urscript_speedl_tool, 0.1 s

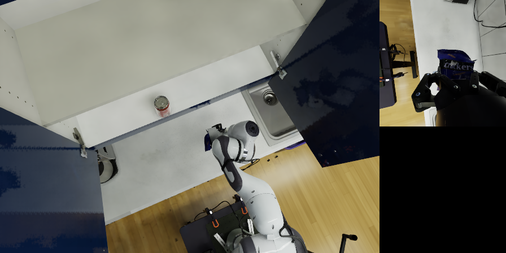R 135 1372 286, -37 93 6, -30 -18 94, 74. Camera 1683, 0 97 25, 100 0 0

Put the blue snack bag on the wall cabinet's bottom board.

speedl(in_tool([0.077, 0.032, -0.275, -0.43, 0.13, 0.86]), a=5)
rq_move(41)
